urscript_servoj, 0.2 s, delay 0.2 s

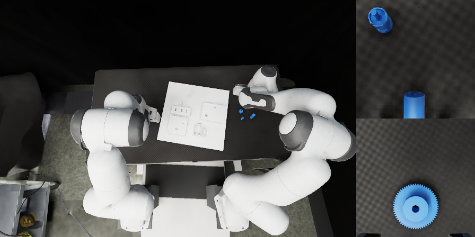R joints -42 32 28 -123 -28 149 62, 548 -374 82, 0 0 -100, -18 -98 0, 52. L joints -6 28 2 -145 -10 173 61, 440 235 14, 0 0 -100, -18 -98 0, 31. Camera 48 29 1173, 32 0 -95, 0 -100 0
servoj([-0.7380, 0.5612, 0.4857, -2.1439, -0.4970, 2.5934, 1.0859]) # right
rq_move(85) # right
servoj([-0.1080, 0.4871, 0.0400, -2.5265, -0.1678, 3.0121, 1.0566]) # left
rq_move(152) # left

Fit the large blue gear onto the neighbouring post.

servoj([-0.7397, 0.5612, 0.4869, -2.1452, -0.4973, 2.5934, 1.0859]) # right
servoj([-0.1075, 0.4756, 0.0424, -2.5298, -0.1686, 2.9944, 1.0565]) # left
rq_move(160) # left
